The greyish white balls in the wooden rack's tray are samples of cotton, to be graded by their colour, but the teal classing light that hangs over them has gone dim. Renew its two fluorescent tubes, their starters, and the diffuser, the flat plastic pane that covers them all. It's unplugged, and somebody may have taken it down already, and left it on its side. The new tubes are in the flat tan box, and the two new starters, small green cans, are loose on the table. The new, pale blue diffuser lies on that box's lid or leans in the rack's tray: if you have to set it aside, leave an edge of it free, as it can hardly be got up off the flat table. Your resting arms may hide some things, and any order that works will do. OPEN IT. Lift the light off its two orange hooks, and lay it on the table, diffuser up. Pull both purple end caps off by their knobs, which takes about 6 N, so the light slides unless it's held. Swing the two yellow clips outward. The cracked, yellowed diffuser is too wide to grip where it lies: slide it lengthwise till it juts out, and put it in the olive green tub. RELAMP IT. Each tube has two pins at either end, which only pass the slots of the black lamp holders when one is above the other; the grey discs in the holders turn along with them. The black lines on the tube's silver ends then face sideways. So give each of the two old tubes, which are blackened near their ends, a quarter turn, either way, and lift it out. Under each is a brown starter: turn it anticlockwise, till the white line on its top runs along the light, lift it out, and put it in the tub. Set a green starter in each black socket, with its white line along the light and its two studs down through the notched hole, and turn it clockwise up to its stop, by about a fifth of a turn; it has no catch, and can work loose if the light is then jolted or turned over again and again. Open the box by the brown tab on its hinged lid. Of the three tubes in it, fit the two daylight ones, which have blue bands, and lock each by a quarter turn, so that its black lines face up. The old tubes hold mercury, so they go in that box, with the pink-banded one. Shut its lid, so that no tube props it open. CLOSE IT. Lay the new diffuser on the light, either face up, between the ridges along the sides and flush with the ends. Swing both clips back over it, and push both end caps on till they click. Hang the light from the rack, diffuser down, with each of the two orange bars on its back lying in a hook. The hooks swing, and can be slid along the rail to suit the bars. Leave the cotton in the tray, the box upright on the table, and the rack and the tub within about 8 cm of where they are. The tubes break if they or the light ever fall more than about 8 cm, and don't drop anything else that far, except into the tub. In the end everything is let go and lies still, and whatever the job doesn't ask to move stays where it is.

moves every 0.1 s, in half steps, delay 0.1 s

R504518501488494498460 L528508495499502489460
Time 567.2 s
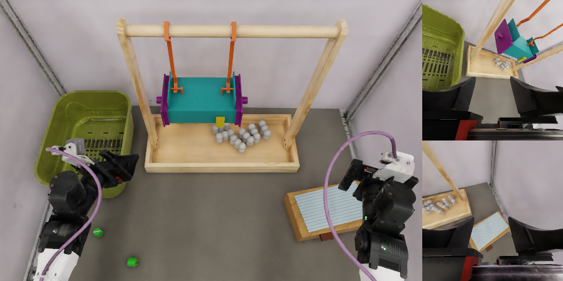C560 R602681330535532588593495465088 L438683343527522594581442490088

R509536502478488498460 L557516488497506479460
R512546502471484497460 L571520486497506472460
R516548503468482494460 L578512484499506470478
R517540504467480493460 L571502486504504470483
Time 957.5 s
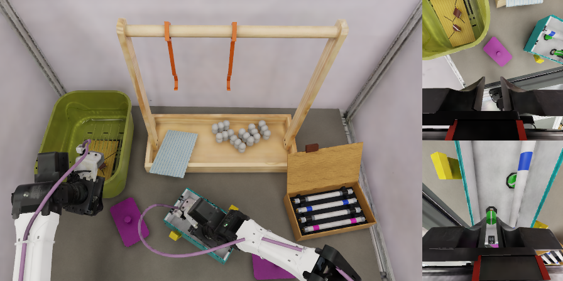C560 R498744301469593519554500584024 L417704317515591538597495475039

R499496502 L482482493504502511500
L485484493502502510500
L488484493502502510500
L488484493501500508500
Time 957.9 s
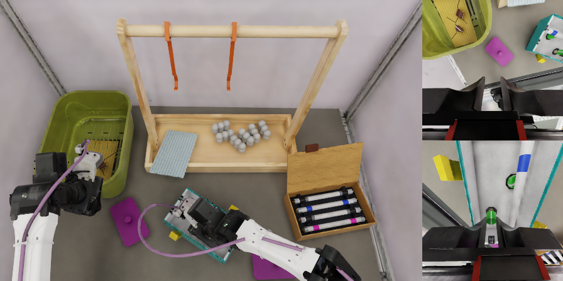C560 R498743301469593520554500584024 L416704317514591539597496474039

L489486494502500507500
L494490495
L497496495
hold
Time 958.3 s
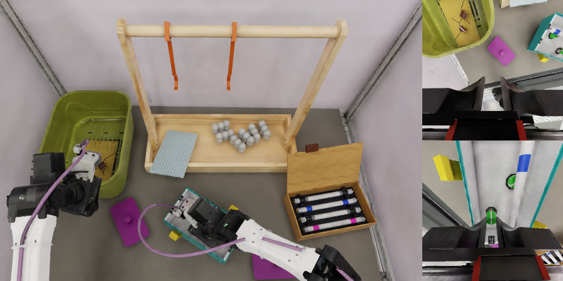C560 R498743301469593520554500584024 L415702316511591540597500474039

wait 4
R500502500
R500506500
R500510500497500497490
R499512502
R499516502
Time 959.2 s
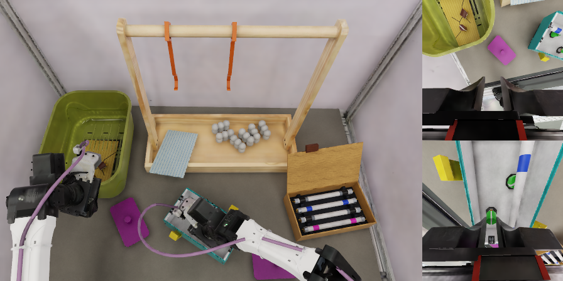C560 R498744301469593520554500584024 L414702316511591540597500474039

R499518502497500495490
R499516502
R499516502
R500512500
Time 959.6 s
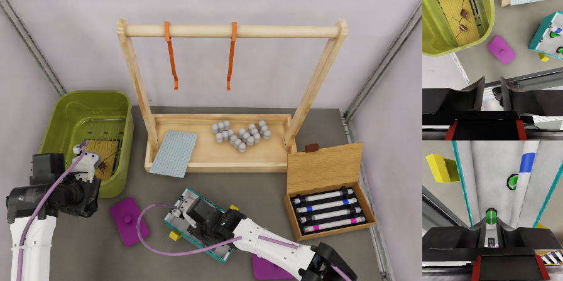C560 R497746301470594518554500584024 L414702316511591540597500474039

R500508500
R503508500497500497490
R504508498
R507508495
R508506496
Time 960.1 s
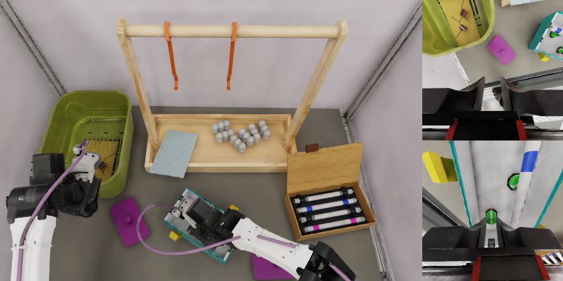C560 R498746301471594518554500584024 L414702316511591540597500474039

R511506493
R514506493
R515506492
R519508490
R516508490
R516506490
R516506490
R516506490
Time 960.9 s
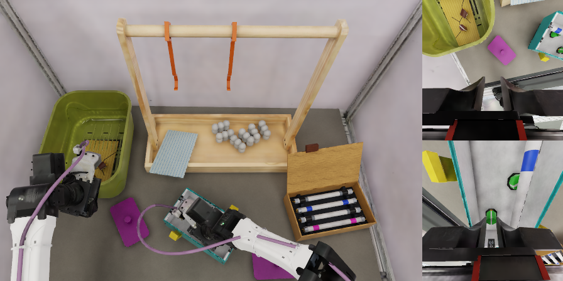C560 R498747301471594518554500584024 L414702316511591540597500474039

R523508485492500485490
R528510479485500474490
R518510484482500472490
R505508491483500473490
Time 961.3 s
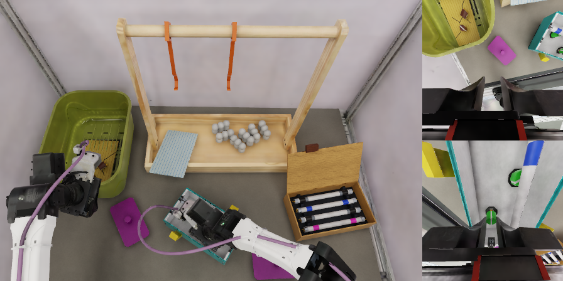C560 R499747300475596515554501584024 L414702316511591540597500474039

R504506495487500479490
R500504497490500481490
R496504502491500482490
R493504502491500482490
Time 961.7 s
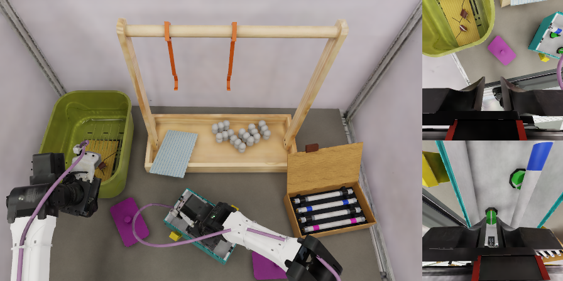C560 R499747301482598510553501585024 L414702316511591540597500474039

R496504502494500485490
R500504497496500489490
R503504497499500492490
R503504497498500493490
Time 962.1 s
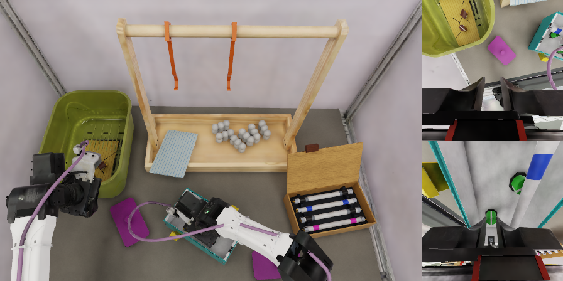C560 R498747302485599507553502585024 L415702316511591540597500474039

R503504497498500493490
R501504496498500493490
R503504497498500493490
R503504497
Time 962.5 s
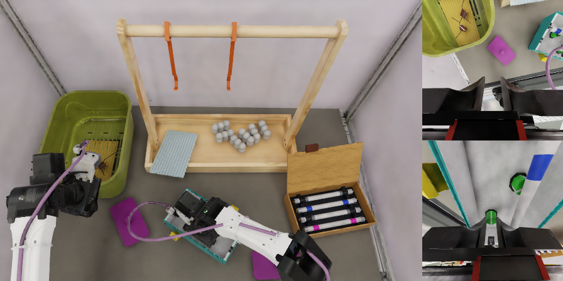C560 R498747302487599507553501585024 L415702316511591540597500474039

R503504497
R503504497
R503504497
R503502497
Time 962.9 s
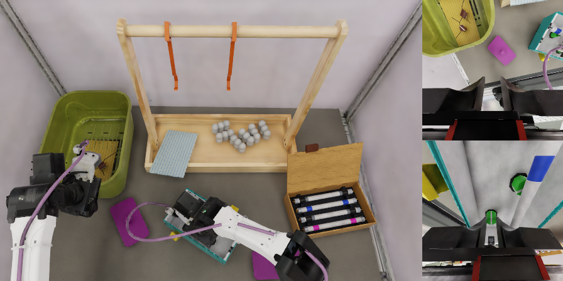C560 R498747302488599507553500584024 L415702316511591540597500474039

R503502497
R504504498498518499490
R504504501498534499490
R503504503498548499490
R503504503497554500490
R503504503497554500490
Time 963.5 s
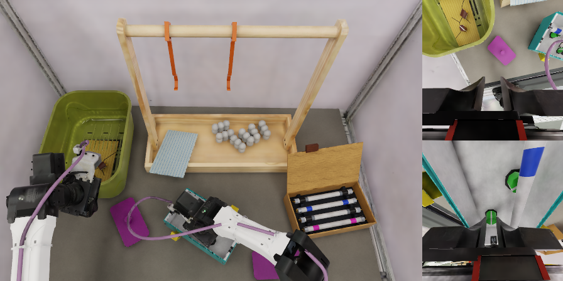C560 R498747302490599509564499577024 L415702316511591540597500474039

R504504501496554502490
R503504500496552502490
R504504501497552503490
R504504501499552502490
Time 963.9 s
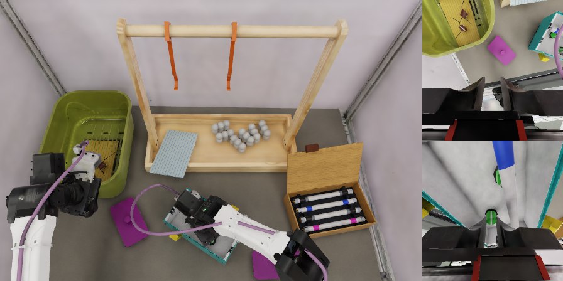C560 R498748302492599511580500560024 L415702316511591540597500474039

R504504501499552502490
R506504502499552502490
R505504504499552502490
R506504502499552502490
